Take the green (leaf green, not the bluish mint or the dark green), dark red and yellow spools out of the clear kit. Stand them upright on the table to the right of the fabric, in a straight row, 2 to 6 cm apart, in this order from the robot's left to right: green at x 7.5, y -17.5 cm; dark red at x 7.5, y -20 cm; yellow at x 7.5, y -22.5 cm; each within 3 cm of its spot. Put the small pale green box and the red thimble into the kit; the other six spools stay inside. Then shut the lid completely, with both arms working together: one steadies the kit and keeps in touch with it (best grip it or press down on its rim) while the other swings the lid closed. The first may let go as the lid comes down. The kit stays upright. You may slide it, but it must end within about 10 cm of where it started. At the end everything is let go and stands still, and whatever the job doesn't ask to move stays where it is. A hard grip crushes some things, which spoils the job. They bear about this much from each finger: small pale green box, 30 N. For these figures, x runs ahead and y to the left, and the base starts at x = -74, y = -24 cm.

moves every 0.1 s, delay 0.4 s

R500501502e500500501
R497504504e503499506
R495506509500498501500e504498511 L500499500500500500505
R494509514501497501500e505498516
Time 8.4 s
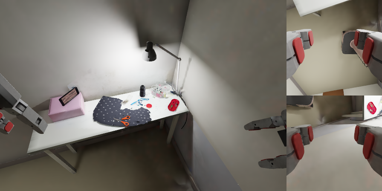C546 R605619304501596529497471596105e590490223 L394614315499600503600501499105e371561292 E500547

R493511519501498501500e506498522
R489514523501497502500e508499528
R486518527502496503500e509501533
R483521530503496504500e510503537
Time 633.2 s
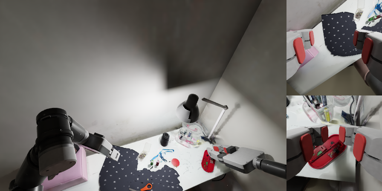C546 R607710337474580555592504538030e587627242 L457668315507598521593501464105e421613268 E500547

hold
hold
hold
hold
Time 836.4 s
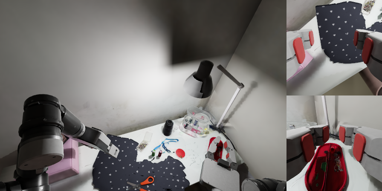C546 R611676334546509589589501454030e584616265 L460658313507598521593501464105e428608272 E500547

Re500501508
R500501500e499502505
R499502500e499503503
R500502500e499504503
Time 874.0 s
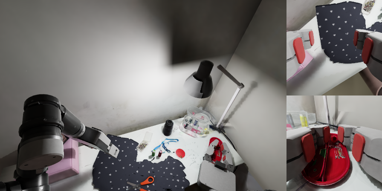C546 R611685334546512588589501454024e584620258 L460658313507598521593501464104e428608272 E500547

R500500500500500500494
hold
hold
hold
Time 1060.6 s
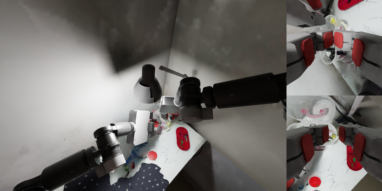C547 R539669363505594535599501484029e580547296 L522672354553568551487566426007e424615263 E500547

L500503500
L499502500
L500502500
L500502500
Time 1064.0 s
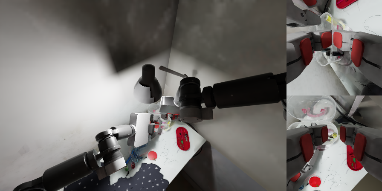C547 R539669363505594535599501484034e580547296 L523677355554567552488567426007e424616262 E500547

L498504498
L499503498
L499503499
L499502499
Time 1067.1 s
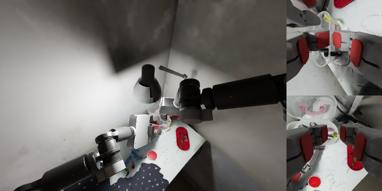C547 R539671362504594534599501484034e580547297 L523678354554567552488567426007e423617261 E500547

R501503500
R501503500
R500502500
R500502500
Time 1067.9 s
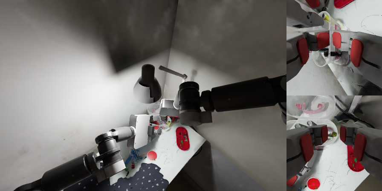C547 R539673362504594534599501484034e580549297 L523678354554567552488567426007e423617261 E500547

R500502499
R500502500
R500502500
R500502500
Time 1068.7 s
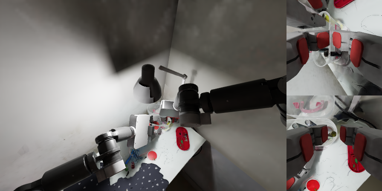C547 R540675362505594534598501483034e580550297 L523678354554567552488567426007e423617261 E500547

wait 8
R500503500
R501505501
R501505501
R500505500
R500505500
R500504500
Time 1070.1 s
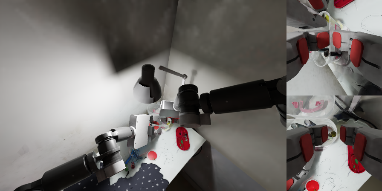C547 R540676362505594534598501483034e579551297 L523678354554567552488567426007e423617261 E500547

R500503500
R500502500
R500502500
R500502500
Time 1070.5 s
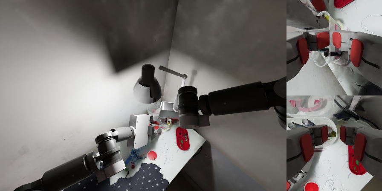C547 R540678362505594534598501483034e579552297 L523678354553567552488567426007e423617261 E500547

R501502500
R500503500
R500503500
R500502500
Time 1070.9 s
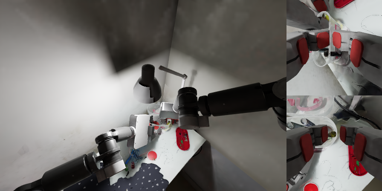C547 R540679362505594534598501483034e579553297 L523678354553567552488567426007e423617261 E500547

R500501500
R500502500
R500502500
R500502500
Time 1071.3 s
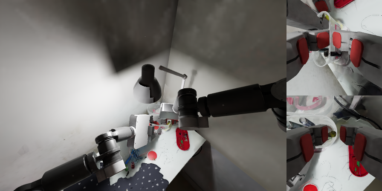C547 R540680362505594534598501483034e579554297 L523678354553567552488567426007e423617261 E500547

R500502500
R500502500
R500502500
hold
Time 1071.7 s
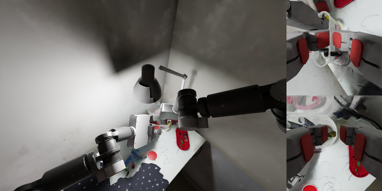C547 R540681363505594534598501483034e579554297 L523678354553567552488567426007e423617261 E500547

hold
hold
hold
hold
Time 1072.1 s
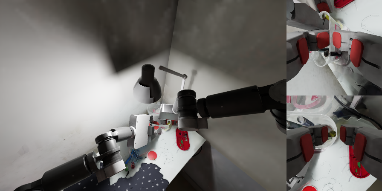C547 R540682362505594534598501483034e579555297 L523678354553567552488567426007e423617261 E500547

R500500500500500500495
R500500500500500500495
R500500500500500500495
R500500500500500500495
R500500500500500500495
R500500500500500500495
hold
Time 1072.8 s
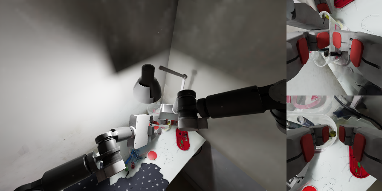C547 R540682362505594534598501483028e579555297 L523678354553567552488567426007e423617261 E500547

hold
hold
hold
hold
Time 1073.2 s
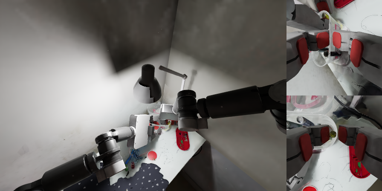C547 R540682362505594534598501482020e579555297 L523678354553567552488567426007e423617261 E500547

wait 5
R500498500
R500496500
R500495500
R500496500
R500496500
R501496500
hold
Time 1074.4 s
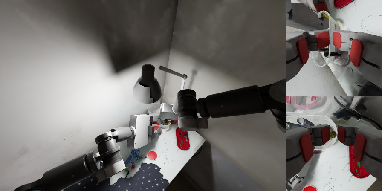C547 R540681363505594535598501482019e579555297 L523678354553567552488566426007e423617261 E500547

hold
hold
hold
L499501500
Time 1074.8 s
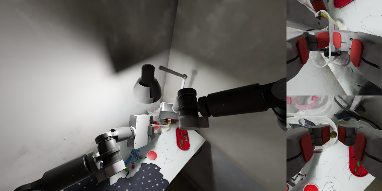C547 R540679363505594535599501483019e579553297 L523678354553567552488566426007e423617261 E500547

L499502499
L500503499
L500503499
L499502499
L499502499
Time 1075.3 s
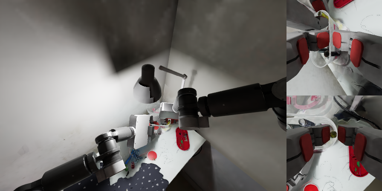C547 R540679363505594535599501483019e579553297 L523679354553567552488566426007e423617261 E500547

hold
hold
hold
hold
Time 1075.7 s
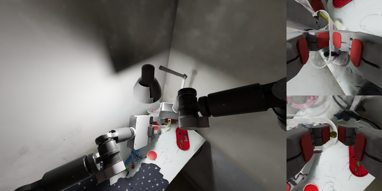C547 R540679363505594535599501483019e579553297 L523679353554567552488567426007e423617260 E500547

hold
hold
R501500500
hold
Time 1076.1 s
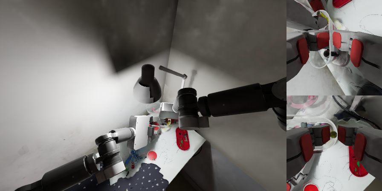C547 R540679363505594535599501483019e579553297 L523679353554567552488567426007e423617260 E500547

hold
R501500500
hold
R501500500
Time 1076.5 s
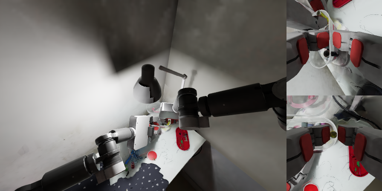C547 R540679363505594535599501483019e579553297 L523680353554567552488566426007e423617260 E500547

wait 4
R500501500 L499500501
R500502500 L500499501
hold
R499502500 L500499501
R499502500 L499498501
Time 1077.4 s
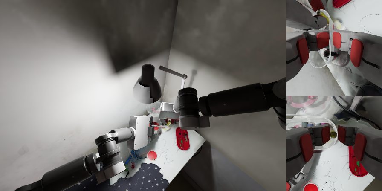C547 R540679363504594535599502483019e579553297 L523680353554567552488566426007e423617260 E500547

R500502500
R499502500 L500498501
R499502500 L500498501
R500502500
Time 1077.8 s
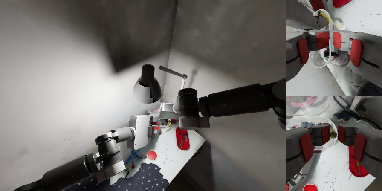C547 R540680363504594535599502483019e579553297 L523679353553567551488566426007e423617261 E500547

R500502500 L500498501
R499502500 L500498502
R499502500 L500498501
R500502500
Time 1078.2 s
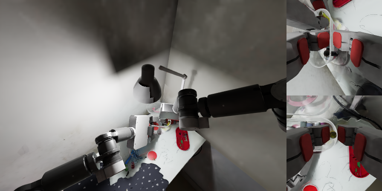C547 R540681363504594534599502483019e579554297 L522679353553567551488566426007e423617261 E500547

R500502499
R500502499
R500501500
hold
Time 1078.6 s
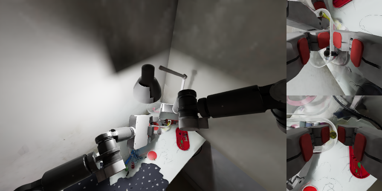C547 R540681363504594534598502483019e579555297 L522679353553568551488565425007e423617261 E500547

hold
hold
L500498501
L500496501
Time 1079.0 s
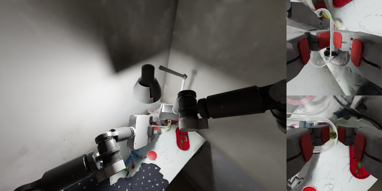C547 R540682363504594534599502483019e579555297 L522679353553568551488565425007e423617261 E500547

L500497500
L500497500
L500496500
L500496500
L501497500
L500497500
L500497500
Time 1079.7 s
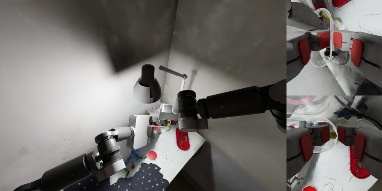C547 R539682363504594534599502483019e579555297 L522679353553568551488565425007e423617261 E500547

R499499501 L501497500
L500497501
L500497501
hold
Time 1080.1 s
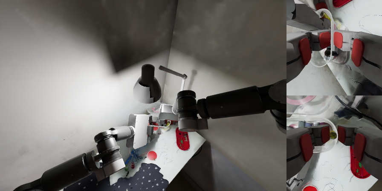C547 R539682363504594534599502483019e579555297 L521678353553569550488565425007e423617261 E500547

R500499501
L500498500
L500497500
R500499501 L500497500
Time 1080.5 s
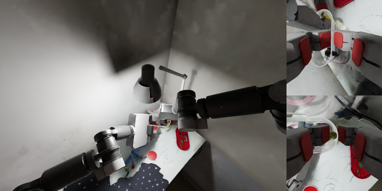C547 R539682363504594535599502483019e578555297 L521677353553569550488565425007e423617261 E500547

L500498500
R500499502
hold
hold
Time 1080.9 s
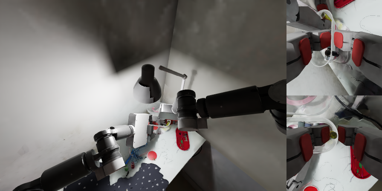C547 R539681363504594535599502483019e578555297 L521677353552569550488565425007e423617262 E500547

hold
hold
R500499499 L500499499
R500499498
